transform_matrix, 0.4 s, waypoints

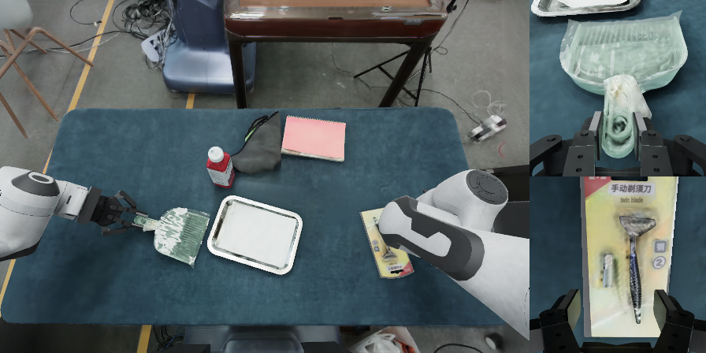R 407 -419 87, 0 0 -100, -16 99 0, 58. L 456 323 48, -13 -74 -66, -96 26 -11, 23. Camera 244 -38 860, 39 -1 -92, -2 -100 0
right matrix: -0.987 -0.163 -0.002 0.407 -0.163 0.987 0.005 -0.419 0.002 0.005 -1.000 0.087; gripper: 0.058
left matrix: -0.251 -0.959 -0.129 0.456 -0.617 0.262 -0.742 0.323 0.746 -0.107 -0.658 0.048; gripper: 0.023

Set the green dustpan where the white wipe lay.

right matrix: -0.987 -0.163 -0.006 0.404 -0.163 0.987 0.007 -0.418 0.005 0.008 -1.000 0.087
left matrix: -0.252 -0.959 -0.129 0.457 -0.617 0.262 -0.742 0.323 0.746 -0.107 -0.658 0.048; gripper: 0.000
